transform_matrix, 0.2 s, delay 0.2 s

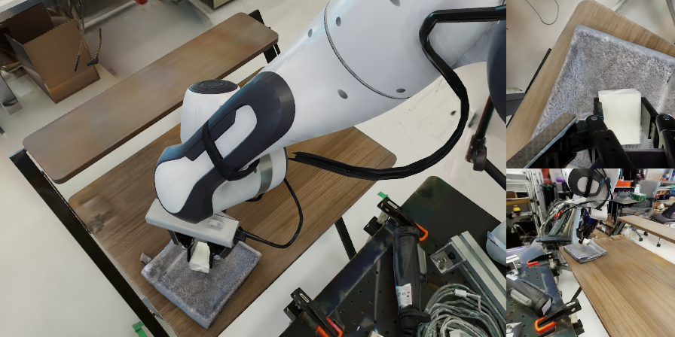R 519 229 71, -19 32 -93, 85 52 1, 38. Camera 228 366 810, 42 -38 -82, -67 -74 0
matrix: -0.486 0.854 -0.186 0.519 0.794 0.520 0.315 0.229 0.366 0.006 -0.931 0.071; gripper: 0.038

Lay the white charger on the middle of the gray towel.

matrix: -0.489 0.853 -0.183 0.522 0.791 0.522 0.318 0.231 0.367 0.010 -0.930 0.053; gripper: 0.000
